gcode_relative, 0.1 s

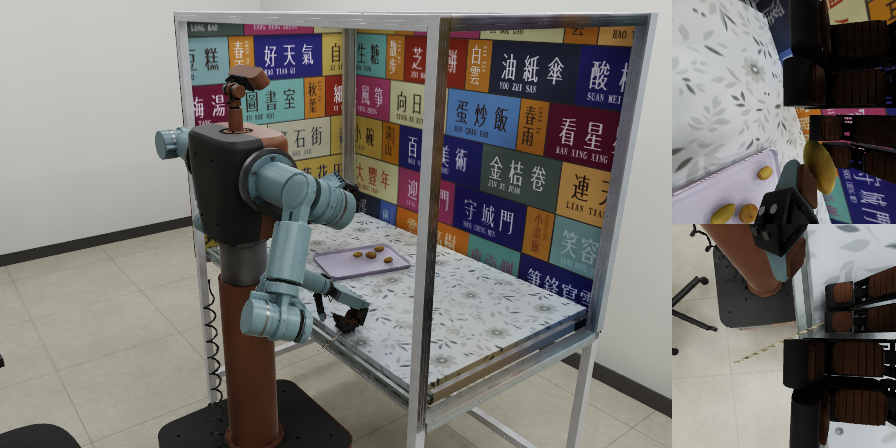R 130 -261 24, -45 18 -88, -73 50 47, 37, tips -73 -73 108, -78 -120 115, -55 -131 113, -14 -81 62, 5 -92 52. L 536 184 173, 48 -13 -87, 87 0 49, 13, tips -69 84 97, -73 117 109, -43 108 98, -12 83 62, 8 92 53. Camera -723 -1440 851, 56 76 -34, 81 -59 0

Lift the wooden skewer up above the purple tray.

T1 G91 G1 X0.4 Y-1.2 Z0.0 A0.0 B0.0 C-1.0 S40.0
T2 G91 G1 X0.0 Y0.0 Z0.0 A0.0 B0.0 C0.0 S11.4
